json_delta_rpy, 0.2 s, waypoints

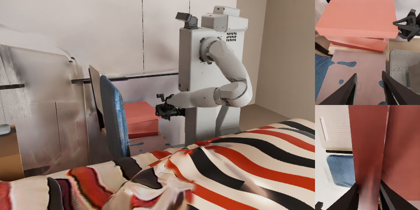R 263 -160 138, 100 6 5, 5 0 -100, 31. L 336 73 243, 14 -77 -63, -98 -18 1, 42. Camera 962 1765 958, -32 -88 -34, -94 34 0

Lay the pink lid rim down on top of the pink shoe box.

{"right": {"position": {"x": 0.9, "y": -1.0, "z": -1.5}, "rotation": {"roll": 0.1, "pitch": -0.1, "yaw": -0.3}, "grip": 0.56}, "left": {"position": {"x": 0.2, "y": 0.2, "z": 0.0}, "rotation": {"roll": 0.1, "pitch": 0.0, "yaw": 0.0}, "grip": 0.48}}
